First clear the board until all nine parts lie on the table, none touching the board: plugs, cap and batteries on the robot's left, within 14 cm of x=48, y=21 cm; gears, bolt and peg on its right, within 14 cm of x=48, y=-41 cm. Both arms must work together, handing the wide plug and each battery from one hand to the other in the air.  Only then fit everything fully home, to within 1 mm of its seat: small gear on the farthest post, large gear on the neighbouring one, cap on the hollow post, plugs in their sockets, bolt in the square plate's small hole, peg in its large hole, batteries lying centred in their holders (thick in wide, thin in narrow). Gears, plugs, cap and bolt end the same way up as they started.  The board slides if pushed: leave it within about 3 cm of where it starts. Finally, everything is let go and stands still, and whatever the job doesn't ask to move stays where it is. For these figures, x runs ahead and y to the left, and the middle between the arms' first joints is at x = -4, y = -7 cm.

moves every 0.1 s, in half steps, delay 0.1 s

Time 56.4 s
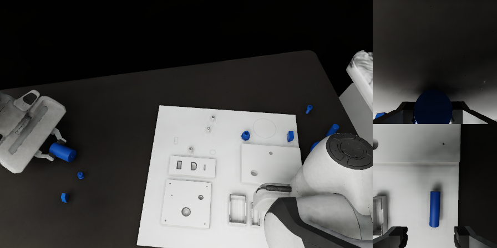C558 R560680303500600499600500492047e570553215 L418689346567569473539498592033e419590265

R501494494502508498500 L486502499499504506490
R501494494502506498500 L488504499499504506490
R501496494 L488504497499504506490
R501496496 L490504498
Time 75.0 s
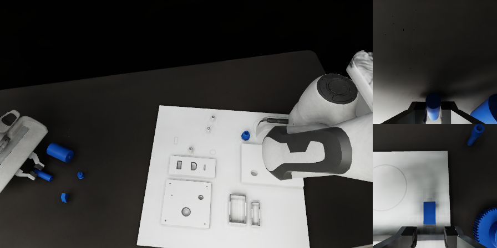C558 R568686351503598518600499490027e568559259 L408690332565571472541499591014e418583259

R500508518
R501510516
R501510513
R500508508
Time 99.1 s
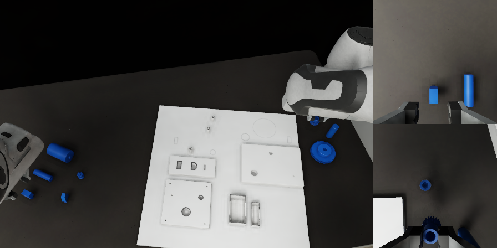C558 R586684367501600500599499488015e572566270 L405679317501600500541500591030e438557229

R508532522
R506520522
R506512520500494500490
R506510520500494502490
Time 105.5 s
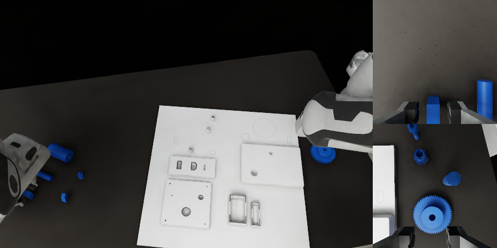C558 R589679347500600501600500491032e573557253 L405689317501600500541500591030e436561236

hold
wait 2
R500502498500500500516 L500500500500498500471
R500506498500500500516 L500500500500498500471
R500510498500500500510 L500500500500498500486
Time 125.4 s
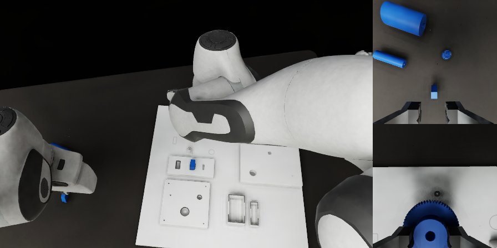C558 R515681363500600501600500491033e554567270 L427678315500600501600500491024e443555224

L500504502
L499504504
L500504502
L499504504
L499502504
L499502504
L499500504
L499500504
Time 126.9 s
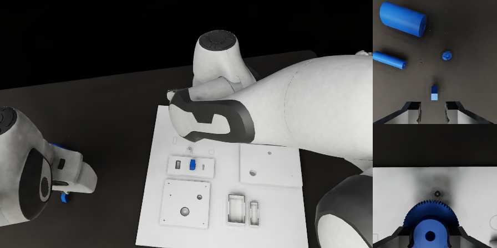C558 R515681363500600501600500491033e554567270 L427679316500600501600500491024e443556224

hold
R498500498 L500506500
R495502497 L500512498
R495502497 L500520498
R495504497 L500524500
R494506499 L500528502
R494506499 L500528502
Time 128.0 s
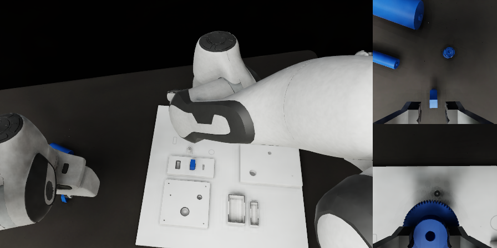C558 R515682363500600501600500491033e554568270 L427685316501600499600499491024e442557229

R494508501 L500518500
R494508501 L500518500
R493506503 L500516500
R493506503 L500514500
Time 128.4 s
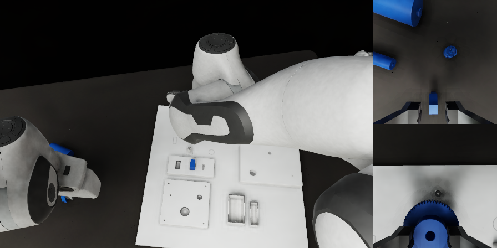C558 R515683362500600501600500491033e554568270 L427687316501600499600499491024e442558231

R496506501 L500512500
R498506502 L500510500
R498504502 L498508500
R498504502 L498506500
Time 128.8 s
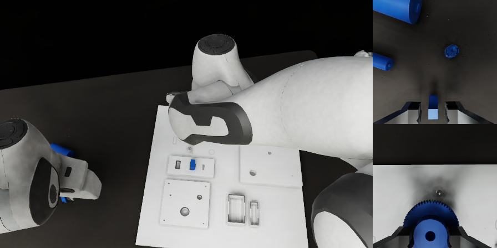C558 R514683362500600501600500491033e553568271 L427689316501600499600499491024e441558232

L498504500
L498502500
hold
hold
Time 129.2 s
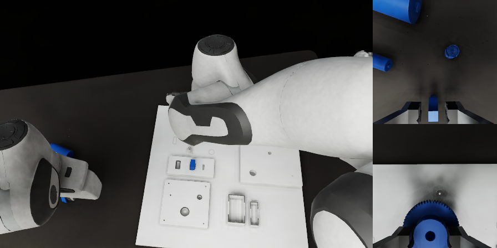C558 R514684362500600501600500491033e553568271 L427689316501600500600499491024e441558232

R500502500 L499500496
R500506500 L499502494
R500510500 L499500494
R500512500 L499500494
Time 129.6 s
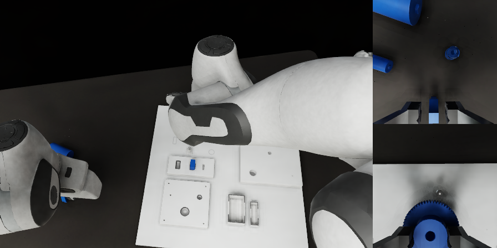C558 R514684362500600501600500491033e553569271 L427689316501600501600499491024e441558233

R500512500
R500512500
R500512500
R500512500
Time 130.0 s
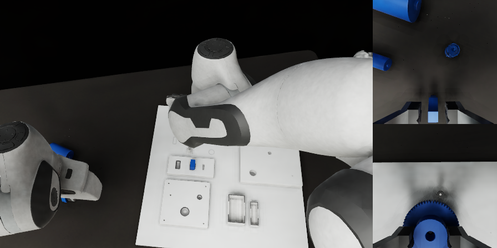C558 R514686362500600501600500491033e553569272 L427690316501600501600499491024e441558233

R500508500
R500504500
hold
hold
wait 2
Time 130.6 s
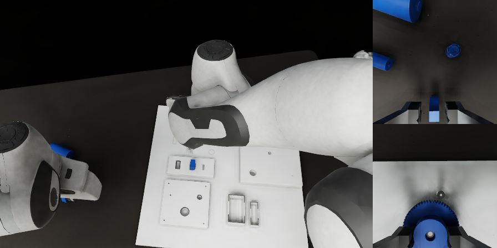C558 R514687362500600501600500491033e553570272 L427689316500600501600500491024e441558232

hold
hold
hold
hold
R500500500500500500514 L502500500498500500476
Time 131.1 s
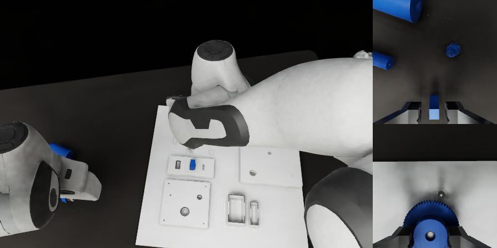C558 R514687362500600501600500491033e553570273 L427689315500600501600500491024e441558232

R500498500500500500514 L502500500498500500476
R500498500500500500514 L502500500498500500492
R500498498500500500505 L502500500498500500492
R502472500 L502478500498500500492
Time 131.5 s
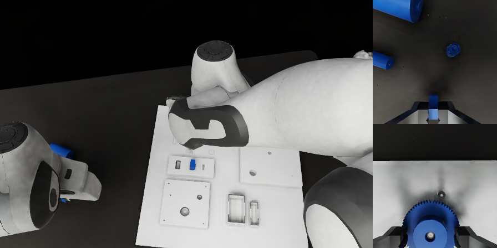C558 R514688362500600501600500491047e553570273 L427689315500600501600500491009e441558232

R502444500 L503454503
R528422504 L532428511
R554406503 L563410522
R600416503 L611422536
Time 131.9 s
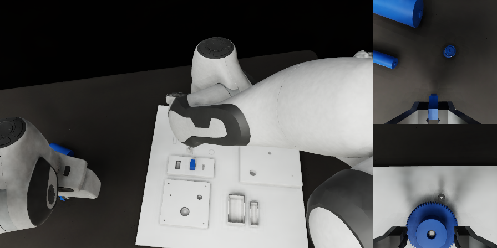C558 R515684364500600503600500491047e554569271 L428684316500600500600500492009e443557229

R635434502 L648444546
R658458497494496501500 L671472553
R665474494491496502500 L676492558
R659482491491496502500 L673504561
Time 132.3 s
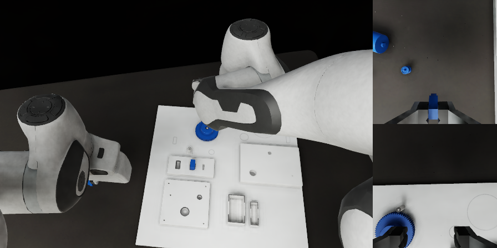C558 R533676368502600504599498489047e559565268 L449675321500600502600500491009e447556224

R653482492493496505500 L668510566
R647482490493496505500 L658514566
R645480492494496507500 L651518567
R641482493494496507500 L634522563
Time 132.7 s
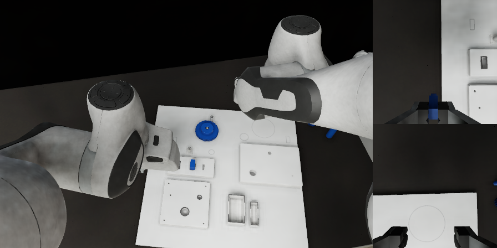C558 R558677370504600503599497489047e565564267 L474674327500600503600501491009e451558230

R634482494494496507500 L620528558
R615488496496496507500 L592542548
R597494498496496509500 L569552541
R566504500496494509500 L542556532
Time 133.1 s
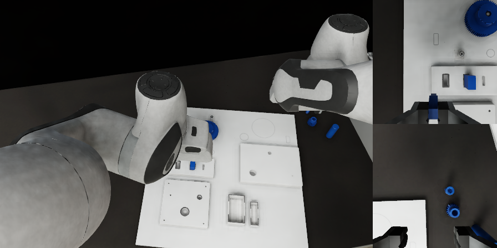C558 R580677370504600502599496489047e570564268 L490676333500600502600500491009e455561238

R542514503496494507500 L525554526
R519512506496496507500 L516540522
R505506507498496508500 L514526519
R500500510498496508500 L514514519
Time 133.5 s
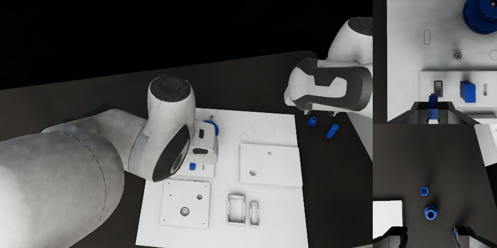C558 R587679369504600501599497489047e573565269 L493682334499600499600501491009e456564244

R498494508500496508500 L512510519
R498492508500496508500 L512508519
R498492508501496506500 L511510515
R501494506499496506500 L510510510
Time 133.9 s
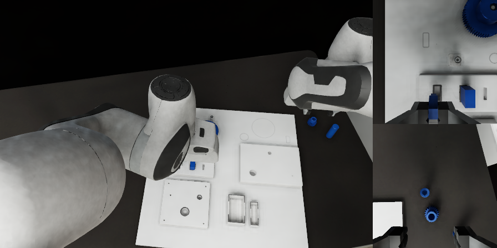C558 R587679370502600501599498490047e573565269 L493683335500600500600500492009e456565245

R502496502 L507508506
L506502501
R497500497
R495500497 L500496498
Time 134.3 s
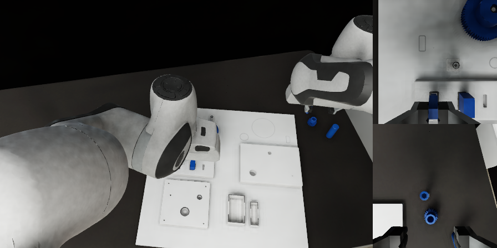C558 R587678371500600501600500491047e573565270 L494684337501600500600499492009e456566247

R497500497 L498496498
L497496497
L497496497
L497496497
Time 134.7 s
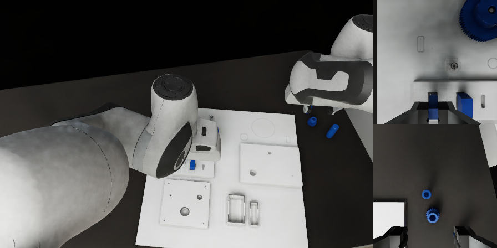C558 R587678370500600500600500492047e573565270 L495684337501600500600499491009e456566247

L497496497
L497496497
L497496497
L497496497
L497498497
L497498495
L497500495
L497500495
L497500495
L497500495
L499500496
L499500496
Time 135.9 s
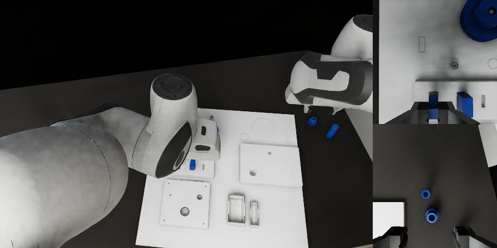C558 R587678370500600500600500492047e573565270 L494684337501600500600499492009e456566247

hold
hold
hold
hold
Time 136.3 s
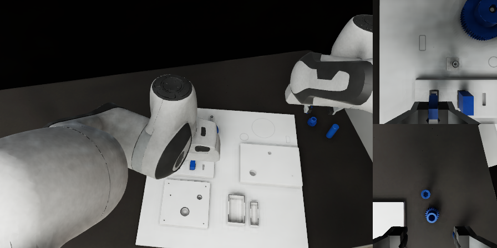C558 R587678370500600500600500492047e573565270 L494684336500600500600500492009e456566246

hold
R498502500500502500486
R498506500500502500486 L500502498
R500510500 L500504498
R500514500500502500506 L500506498
R500516500 L500506500
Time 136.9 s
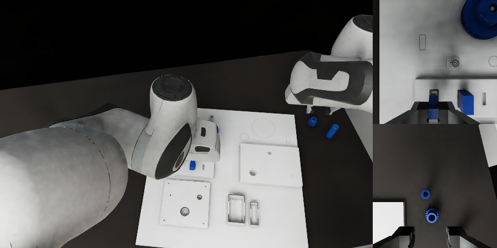C558 R587679370500600500600500492032e573566270 L494684336500600500600500492009e456566246

R500518502 L502506500
R499518504 L502506502
R499520504 L502506502
R499520506 L502506502
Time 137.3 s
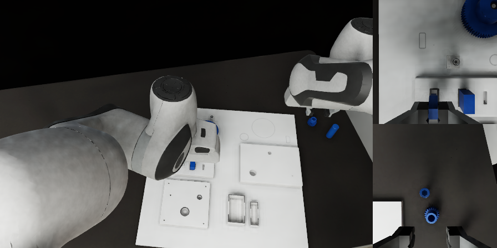C558 R587681369500600499600500492032e573566271 L494684336500600500600500491009e456566246

R501518506 L501506504
R500518508 L501506504
R500518510506502499500 L501506504
R500518510506502499500 L501508504
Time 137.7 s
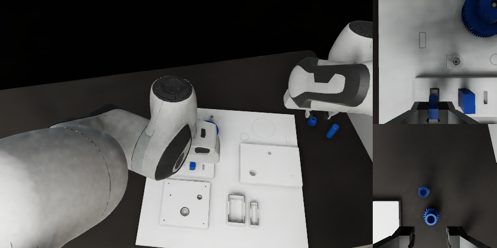C558 R587683369500600498600500492032e573567272 L494684336500600500600500491009e456566246

R500518508506502499500 L501508504
R498516508 L503508505
R498516508 L501506504
R498516508 L501504504
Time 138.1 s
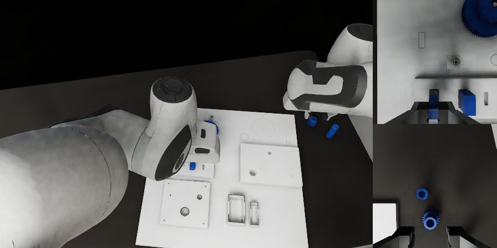C558 R587684369500600498600500492032e573568273 L494685336500600500600500491009e456566247

R498516508 L501504504
R498516508 L501504504502498500492
R498514508 L501504504502496500492
R499514506 L501506504500500500492
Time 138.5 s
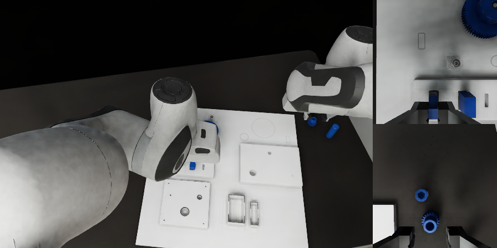C558 R587686369500600498600500492032e573568274 L494685336501600500600500492009e456566247

R499512506 L501504504500506500492
R499512506 L501500506500502500492
R499512506 L502498509500498500492
R499512506 L503498507500500500492
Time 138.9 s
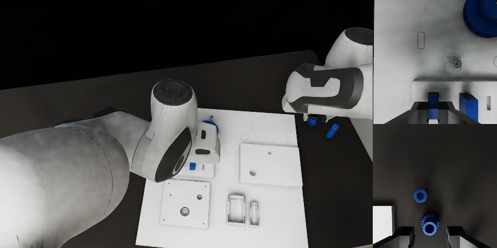C558 R587687369500600498600499492032e573569274 L494686336500600501600500492009e456567248

R499512506 L501498506500504500492
R499512506 L500500502
R498510508 L500500500500502500492
R498508508
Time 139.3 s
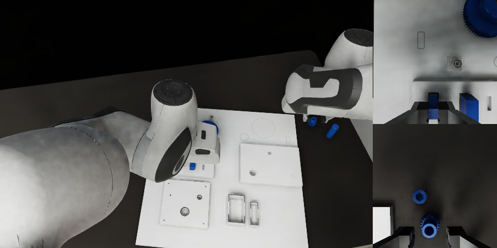C558 R587688369500600498600499492032e573569275 L494687336500600501600500492009e456567248

R498508508
R498506508
R499506506
R499506504
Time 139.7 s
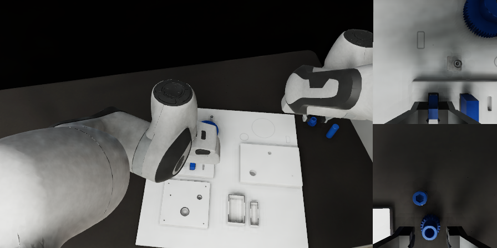C558 R587688370500600499600500491032e573569275 L494687336500600501600500492009e456567248

R500504502
hold
hold
R499500496
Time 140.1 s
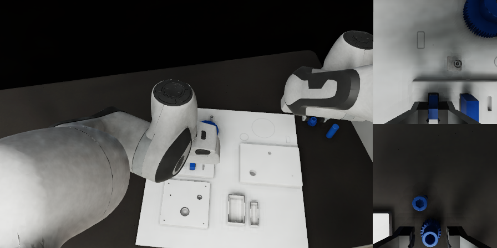C558 R587689371500600501600500491032e573570275 L494687336500600501600500492009e456567248

R499498496
R501498496
hold
hold
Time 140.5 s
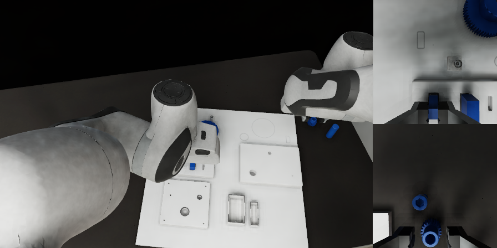C558 R587689371500600501600500491032e573569275 L494687336500600501600500492009e456567248

hold
hold
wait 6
L500502498
L500506498
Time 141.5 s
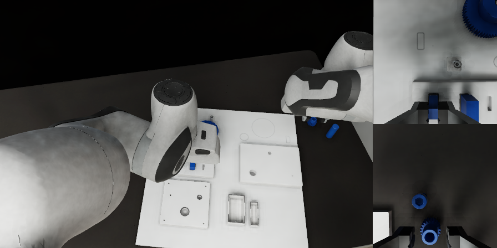C558 R587689370500600501600500491032e573569275 L494687336500600501600500491009e456567248

L500508498
L500512498
L500512498
L500512498
L500510498
L500510498
L500510498
L500510498
L500508500
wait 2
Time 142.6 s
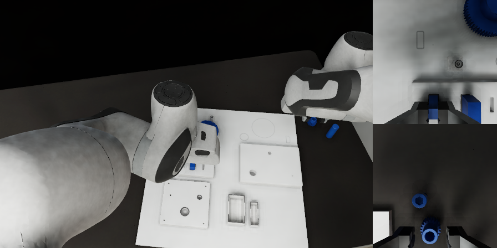C558 R587689370500600501600500491032e573569275 L494687336500600501600500491009e457567248

R500500500500498500468 L500502498500498500514
R500500500500498500468 L500500498500498500513
R500500500500498500483 L500500498500498500513
R500502500500498500486
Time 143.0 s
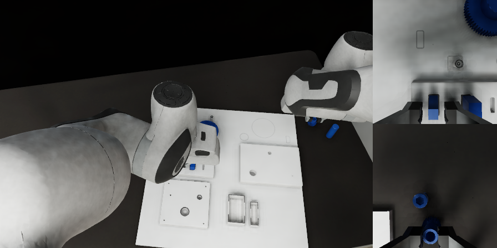C558 R587689370500600501600500491015e573569275 L494688336500600501600500491023e457567248

R500478500500498500486 L500472500
R500454500500498500486 L500450500
R475418501 L482438498
R453390498 L464430496
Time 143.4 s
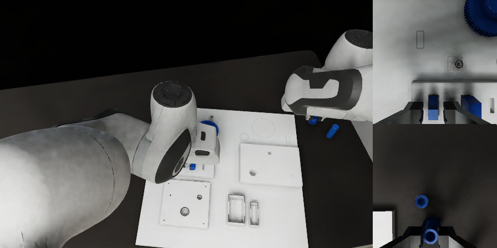C558 R587686371500600502600500491015e573568273 L494687337501600501600499492021e456567248

R400400497 L425440488
R360420497497498497490 L390454479
R329456498495498497490 L365468471
R318482498495498495490 L356476467495502503500
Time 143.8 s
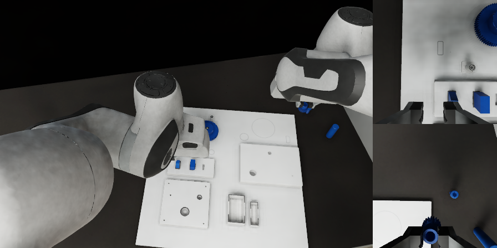C558 R573672371498600503600502494015e570564267 L485681338501600503600499493021e454564244

R322498499495500495490 L358480466
R328502502495502493490 L362480466
R341504509495502493490 L366482467
R350506515495502493490 L367482470
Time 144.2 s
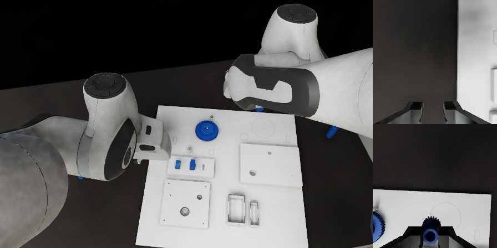C558 R544670370497600503600503496015e563563265 L464681335500600501600500493021e449561240

R370518517495502493490 L377484472
R385528521495502493490 L385484473
R418546521495504493490 L405488478
R442558520495504493490 L418490481
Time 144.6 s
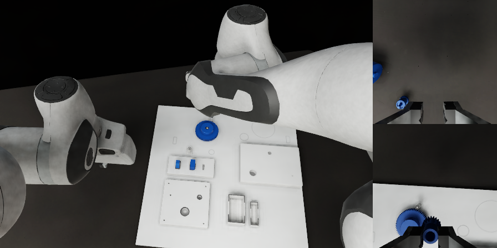C558 R523671369497600502600503498015e558565268 L444680332500600500600500493021e445560237

R469560520497504493490 L442496484
R485556521499504494490 L458500487
R493538521501504494490 L478498489
R495524522501504494490 L490494492
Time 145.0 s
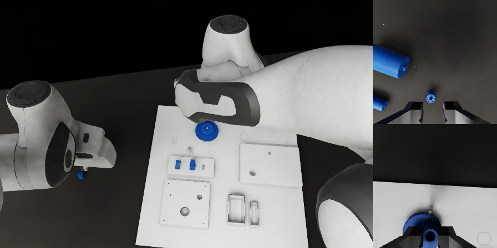C558 R518679369498600500600502498015e555569272 L434681331499600500600501492021e443560236

R496512520503504495490 L497492495
R496508520503504495490 L499492496
R496506520503504495490 L499492496
R496508518503504495490 L499492496
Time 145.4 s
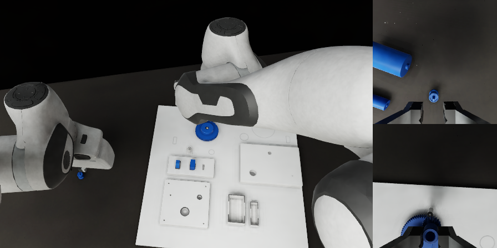C558 R518680370498600500600502497015e555570273 L434681331499600500600501492021e442560236

R495508515 L499492496
R496508511 L499492496
R498506508 L499492496
R501502504 L501494496
